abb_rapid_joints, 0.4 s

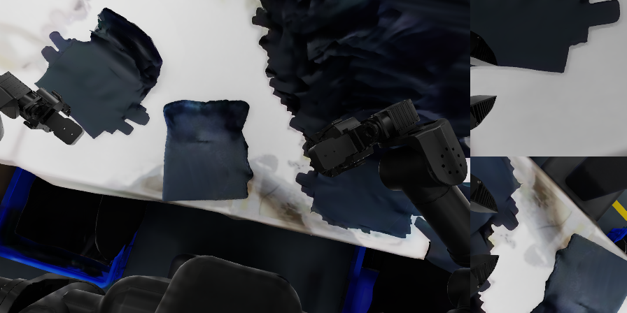R joints -53 -50 48 -117 7 15 99, 390 -138 173, -13 28 -95, 76 65 9, 50. L joints 76 90 62 -98 -20 -12 -66, 379 536 63, 11 17 -98, -90 43 -3, 36. Camera 161 6 992, 23 5 -97, 22 -98 0
T_ROB_R: MoveAbsJ [-53.4,-50.0,48.1,-116.7,6.6,15.2,99.4], vmax, fine, tool0;
T_ROB_R: g_MoveTo 50.0;
T_ROB_L: MoveAbsJ [76.2,89.5,62.2,-98.1,-20.3,-11.8,-66.0], vmax, fine, tool0;
T_ROB_L: g_MoveTo 35.9;

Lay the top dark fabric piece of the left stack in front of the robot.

T_ROB_R: MoveAbsJ [-63.9,-39.0,62.9,-108.6,12.3,-2.9,97.8], vmax, fine, tool0;
T_ROB_R: g_MoveTo 49.7;
T_ROB_L: MoveAbsJ [77.7,92.9,60.8,-94.1,-22.1,-13.7,-63.5], vmax, fine, tool0;
T_ROB_L: g_MoveTo 36.3;
